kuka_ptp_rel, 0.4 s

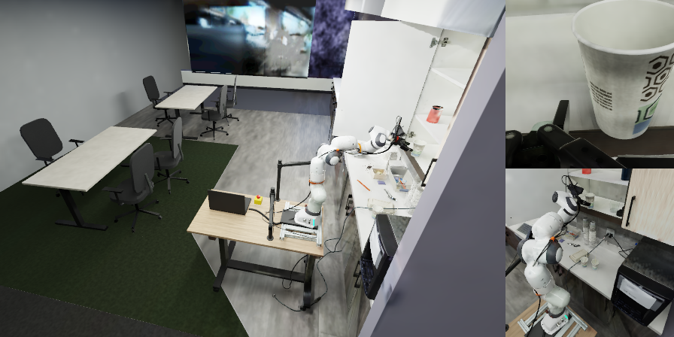R joints 14 -8 11 -102 -48 152 -122, 651 269 722, 93 5 -37, 2 -100 -8, 88. Camera -116 -1711 1646, -20 82 -54, 97 24 0

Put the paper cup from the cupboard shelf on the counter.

PTP_REL {A1 -0.32, A2 5.22, A3 -0.56, A4 4.82, A5 -0.92, A6 1.02, A7 -0.24}
